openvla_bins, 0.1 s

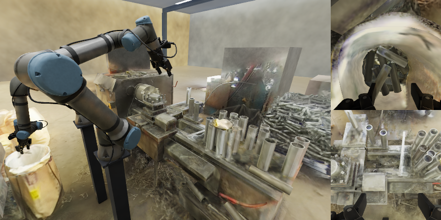R 0 -214 932, 37 69 63, 65 29 -70, 88. L -1288 378 1409, -18 91 37, 0 -37 93, 64. Camera 1496, 0 -93 -37

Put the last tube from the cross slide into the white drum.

128 128 128 128 128 128 255 131 109 127 128 135 131 186
